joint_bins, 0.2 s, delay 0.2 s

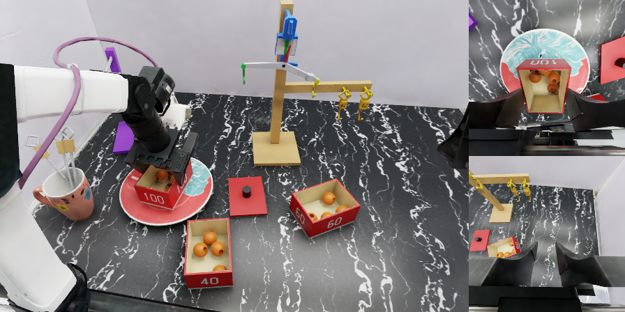R joints -4 55 41 -8 -12 -3, 334 -295 211, 92 13 -37, 14 -99 0, 42. L joints -9 95 66 -41 0 0, 330 253 65, 33 -6 -94, -15 -99 1, 82. Camera -106 12 552, 72 13 -68, 16 -99 -2

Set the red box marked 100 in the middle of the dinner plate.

128 128 128 128 128 128 120 128 128 128 128 128 128 188
